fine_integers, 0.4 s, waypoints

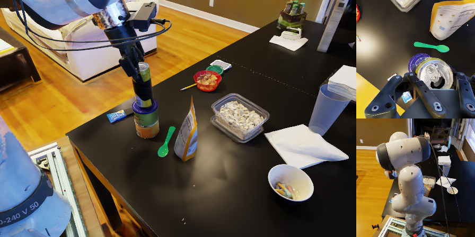R 378 205 238, 24 -20 -95, -59 -80 1, 57. Camera 149 -391 623, 38 64 -67, 85 -52 -1
37800,20515,23752,28459,-9341,4510,5730

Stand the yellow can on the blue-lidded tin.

38049,21003,23289,28503,-9524,4490,5655
